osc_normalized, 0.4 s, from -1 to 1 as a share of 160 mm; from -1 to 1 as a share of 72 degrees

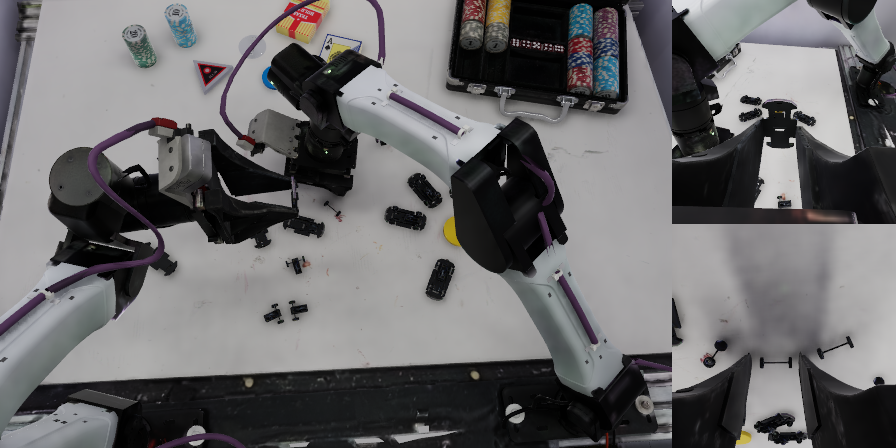R 374 1 15, 2 18 -98, 99 -15 -1, 47. L 242 69 236, 7 -100 5, -100 -7 1, 28. Camera -24 28 803, 37 -2 -93, -7 -100 0

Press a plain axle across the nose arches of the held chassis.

[-0.003, 0.004, -0.005, 0.003, 0.001, 0.006, 0.96, 0.000, 0.000, 0.000, 0.000, 0.000, 0.000, 1.00]
